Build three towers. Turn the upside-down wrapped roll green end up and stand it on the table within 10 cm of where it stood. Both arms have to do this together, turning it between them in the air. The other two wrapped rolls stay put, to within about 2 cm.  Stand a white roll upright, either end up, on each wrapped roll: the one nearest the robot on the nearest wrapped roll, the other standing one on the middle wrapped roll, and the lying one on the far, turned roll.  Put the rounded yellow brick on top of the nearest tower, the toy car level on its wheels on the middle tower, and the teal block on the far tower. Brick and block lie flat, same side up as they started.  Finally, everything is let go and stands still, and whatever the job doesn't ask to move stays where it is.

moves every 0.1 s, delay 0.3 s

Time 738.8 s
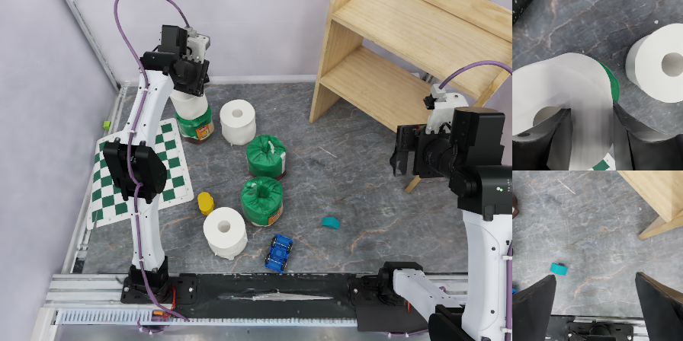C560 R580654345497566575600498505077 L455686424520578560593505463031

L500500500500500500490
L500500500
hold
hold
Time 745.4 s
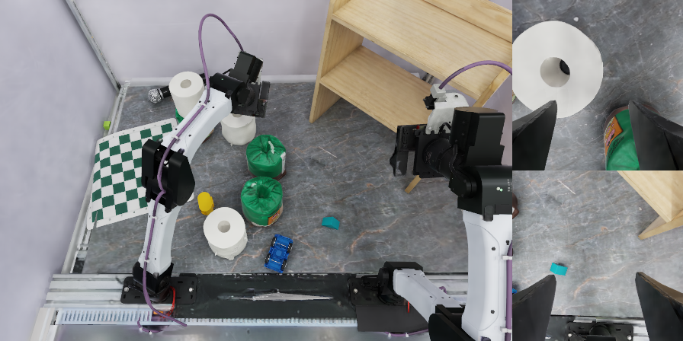C560 R580654345497566575600498505077 L493698414514579559597500477068

hold
L500504503
L499507507
L499516514500500501493
L499523520500499500493
L500515519501500500495
L500511518503500499500
L499504517505500498500
L498508516504500498500
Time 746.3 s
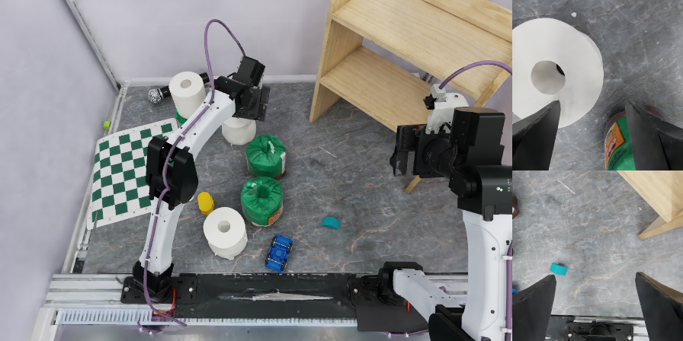C560 R580654345497566575600498505077 L493706415512582556597502477062

L496510513
L496513511
L496515510
L495518509
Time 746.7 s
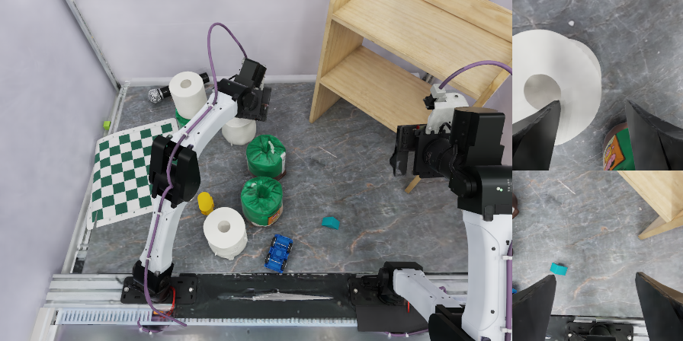C560 R580654345497566575600498505077 L494708418513580558597501478061

L495520508
L495522507
L494523506
L496521504
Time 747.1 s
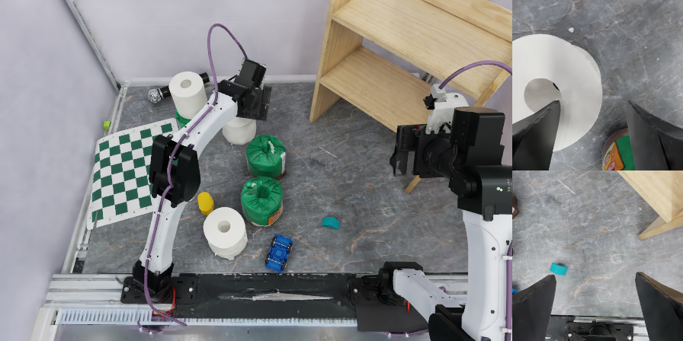C560 R580654345497566575600498505077 L495709419513579560598500478061

L497516501
L497513500
L497510500
L497509500
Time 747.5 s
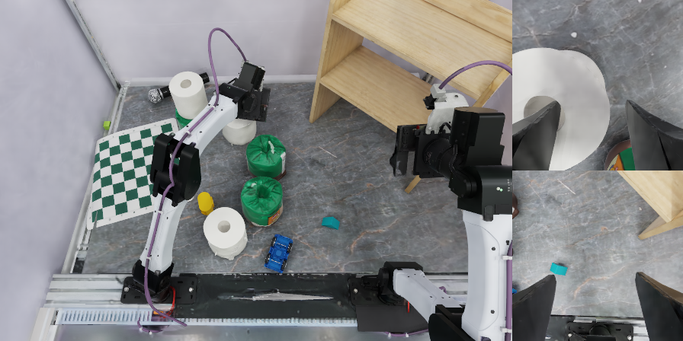C560 R580654345497566575600498505077 L494713421512578561598501479061

L497509499
L497508500
L497508499
L497507499498501500460
L498505498498501500460
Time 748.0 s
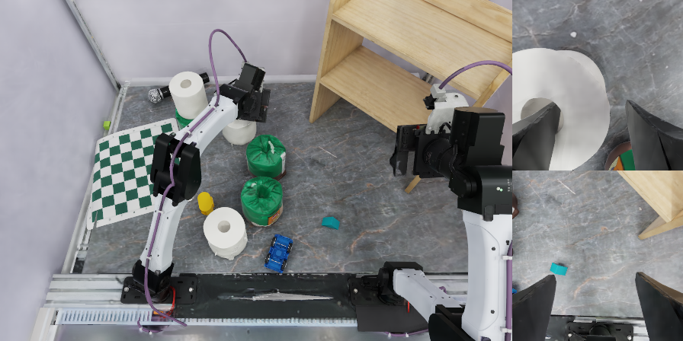C560 R580654345497566575600498505077 L494714421512579561598501479061

L500504497498501500460
L501504497499500500465
L501504497499500500465
L501503497499500500465
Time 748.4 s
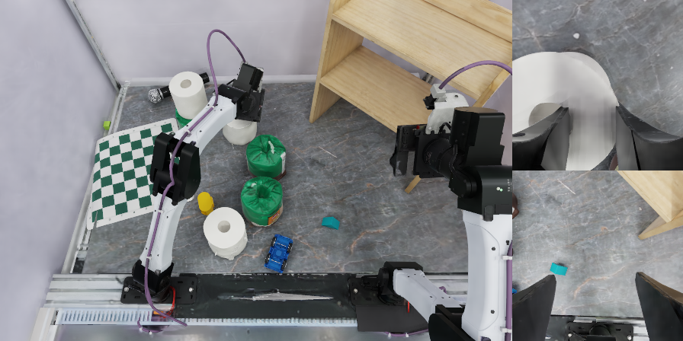C560 R580654345497566575600498505077 L493715422513579560598501478036

L501503497
L501503497
L501503497
L501503497
L501503497
L501503497
L501503496
L501503496
L501498496
L500493497
L501482496
L501470496
L504454495501502500490
L505439495505503500490
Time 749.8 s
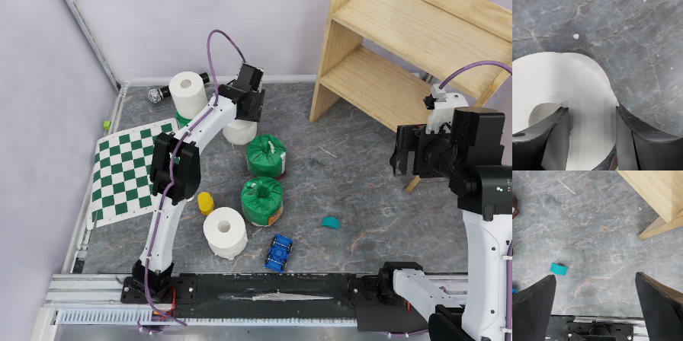C560 R580654345497566575600498505077 L493715422513579560598501478036

L508421494511505499490
L510409492516507498490
L510421493515506498490
L506428496514504497490
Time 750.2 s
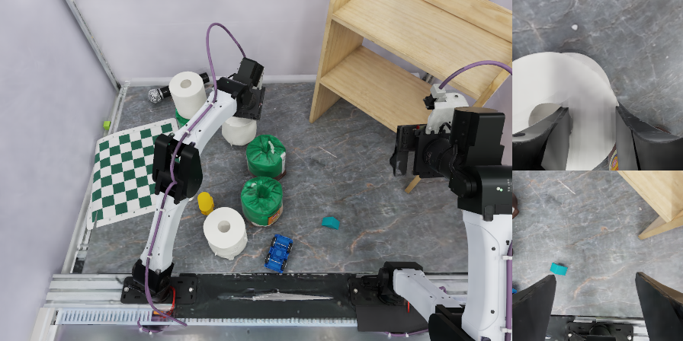C560 R580654345497566575600498505077 L493710420513582556597501476036

L505413493517505495490
L502419496517504495490
L502422497516503495490
L503410492518505495490
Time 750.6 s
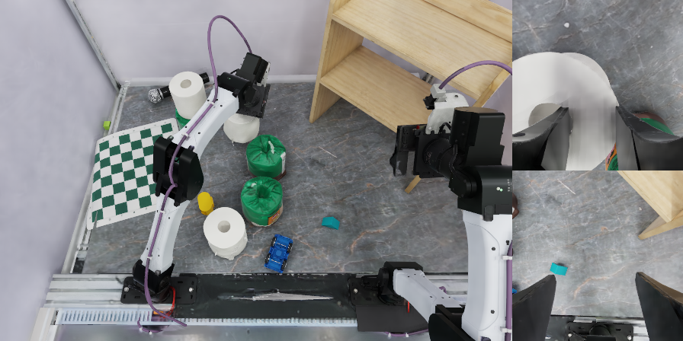C560 R580654345497566575600498505077 L496704417515582556596502471036

L503422493516504495490
L503429494515504496490
L507421483515505495490
L506426486514504495490
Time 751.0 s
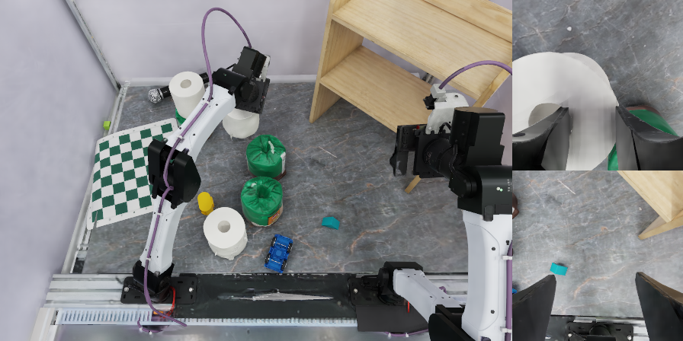C560 R580654345497566575600498505077 L496696415517579558595503468036

L505430488514503495490
L507420480514504494490
L504427485514503494490
L502430488514502494490
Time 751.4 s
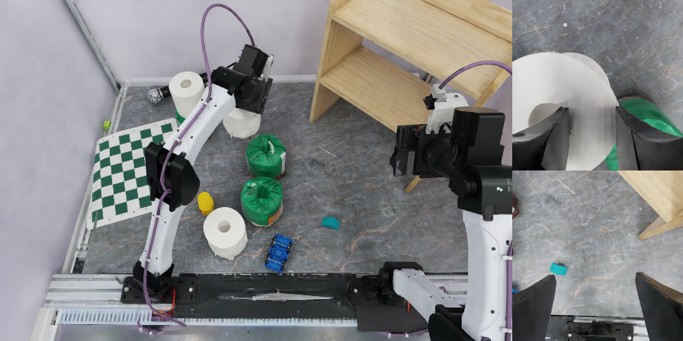C560 R580654345497566575600498505077 L497691412519579558593504464036

L508434481512501494490
L513438472510500494490
L518441465509500494490
L522446461508497494490
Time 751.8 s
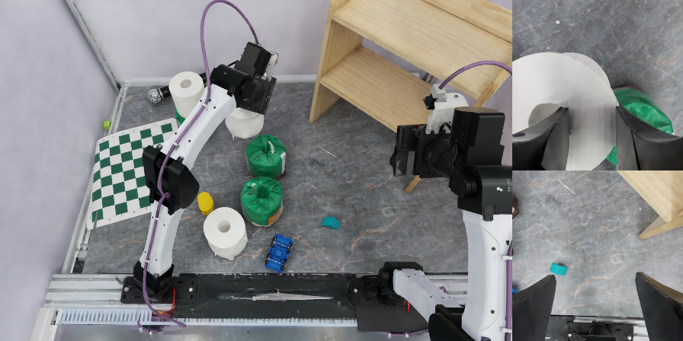C560 R580654345497566575600498505077 L499686407522579558592503461036

L521452461507495494490
L516458466507493495490
L508461477508492495490
L504464482508491495490
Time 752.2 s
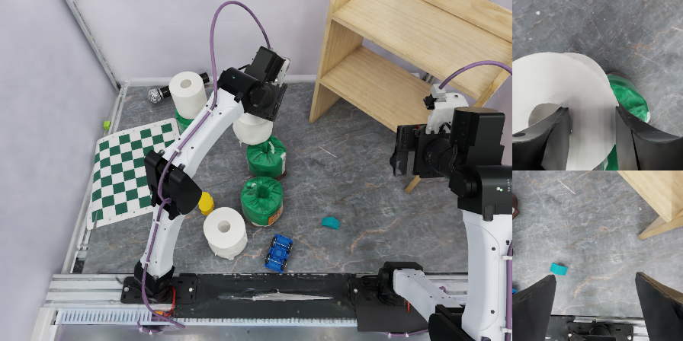C560 R580654345497566575600498505077 L507683398524580555590503457036

L501463486509491494490
L501462488510492494490
L500461490510493494490
L502461491510494494490
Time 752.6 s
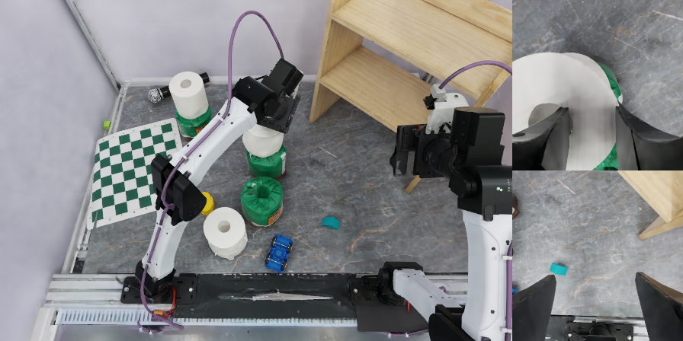C560 R580654345497566575600498505077 L513685389522582553591503459036

L502463493509495494490
L500463495509495494490
L499465496509495494490
L498468496509495495490
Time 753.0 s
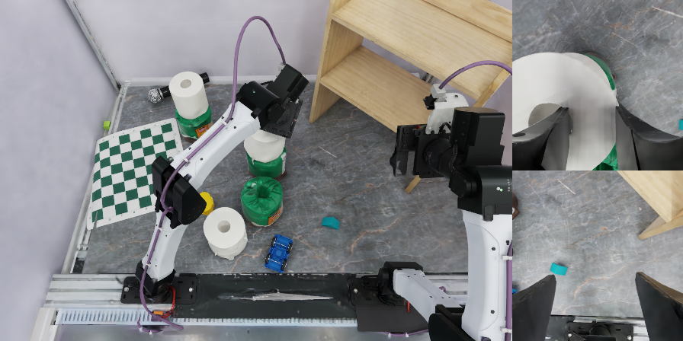C560 R580654345497566575600498505077 L515685386519582554592503462036

L499469495509495495490
L498467496509496495490
L498466497508496494490
L497466498508497494490
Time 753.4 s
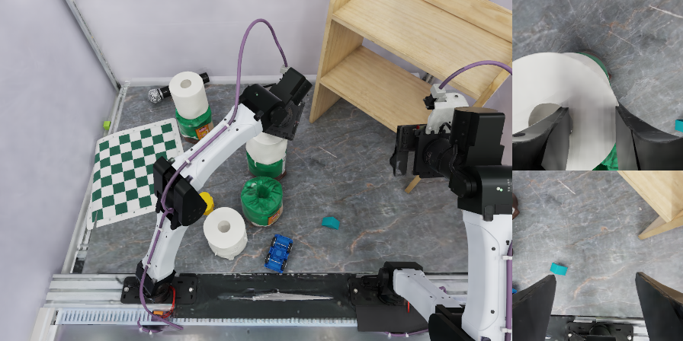C560 R580654345497566575600498505077 L516685385519582555593503463036

L496465498508497494490
L496465498508497494490
L496465498508497494490
L497466499508497495490
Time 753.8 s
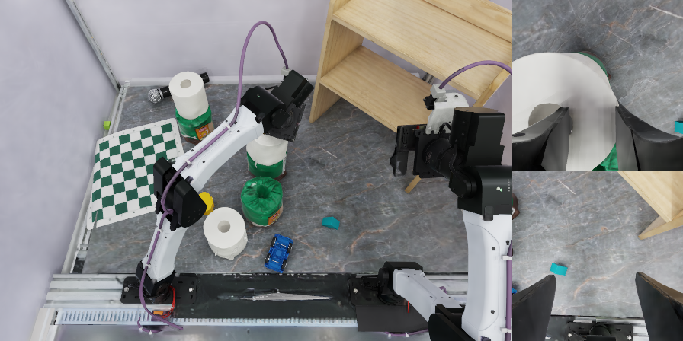C560 R580654345497566575600498505077 L516686384518581555593504464036

L497471500507498496490
L498480502505498497490
L500490503503499498490
L501497504
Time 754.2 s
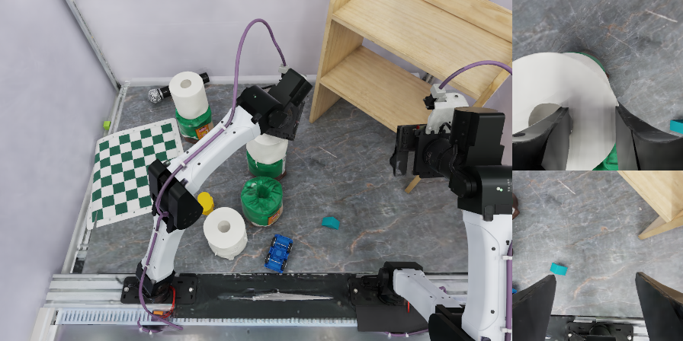C560 R580654345497566575600498505077 L516681383520579558594502465036

L502499503
L502499503
L502499503
L502500503
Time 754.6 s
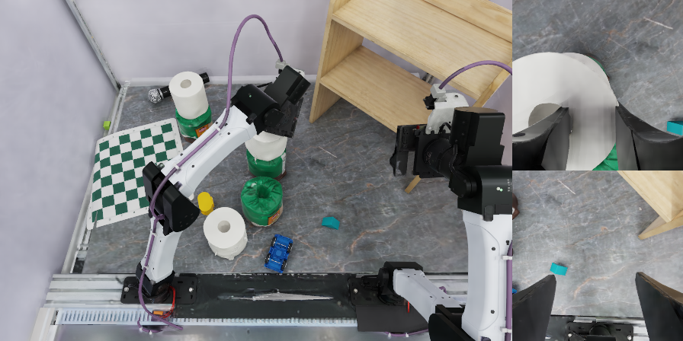C560 R580654345497566575600498505077 L515677383520577561594502467036

L502502502
L502502502
L502503501
L502503501
L501503500
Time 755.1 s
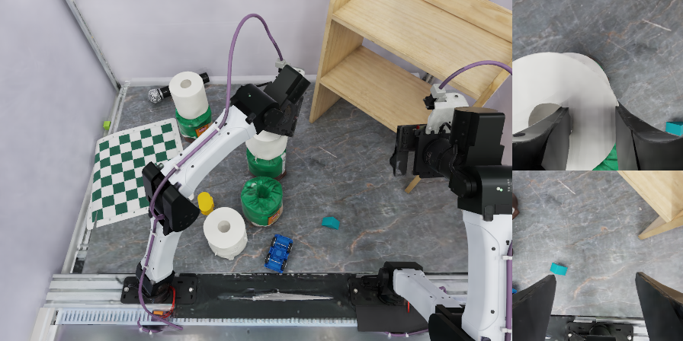C560 R580654345497566575600498505077 L515677383521576561594501467036

L501503500
L500504500
L500504500
L500503500
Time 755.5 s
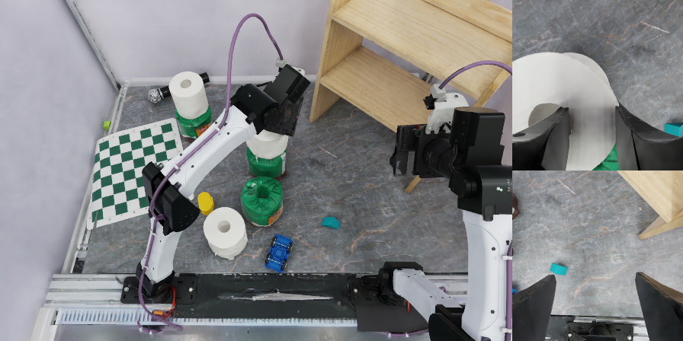C560 R580654345497566575600498505077 L516676383521576562594500467036

L500504499
L501506499498500501490
L500508499
L500511499497500502490
L500514498496500502490
L500517498495501503490
L500520498495501503490
L500520498495501503490
L500522498495500503490
L501520499496500503490
L501521500496500502490
L501522500496500502490
L501521500496500502490
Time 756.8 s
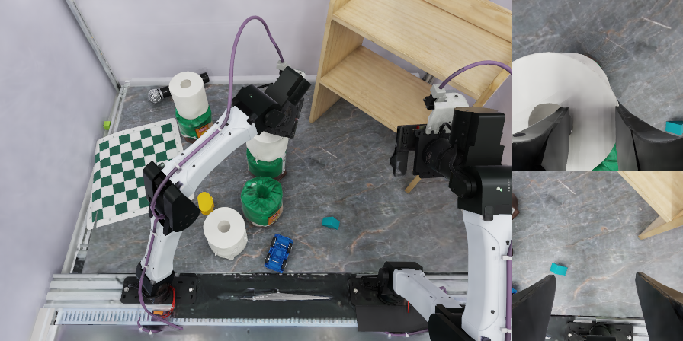C560 R580654345497566575600498505077 L516679383521577560594501466036

L500519500497500501490
L501517501
L500519500
L499514500
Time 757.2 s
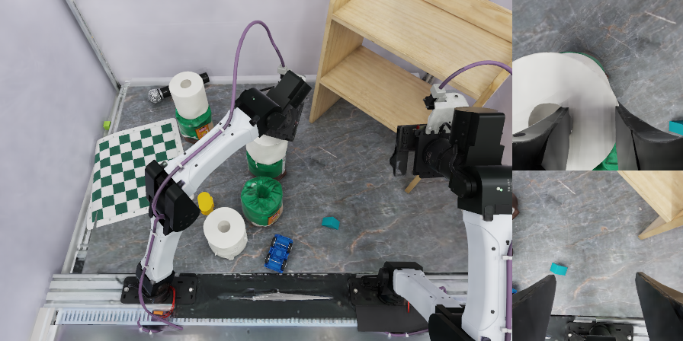C560 R580654345497566575600498505077 L516682383520579559594502466036

L499510500
L500500500500500500490
L500500500
hold
